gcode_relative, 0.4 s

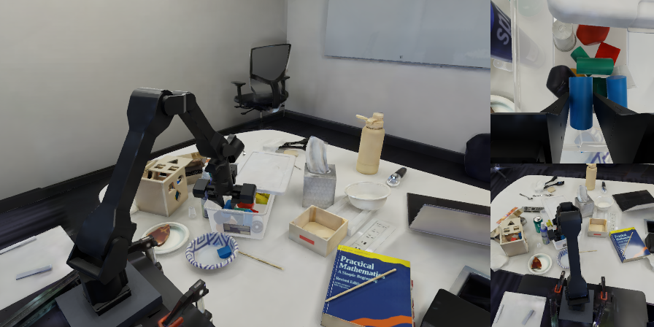R 431 147 100, 27 17 -95, 51 -86 -1, 24. Camera -104 -474 646, 63 64 -44, 70 -72 -3

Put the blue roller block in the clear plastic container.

G91 G1 X-0.6 Y-0.7 Z-2.6 A-0.2 B-0.1 C-0.3 S37.5
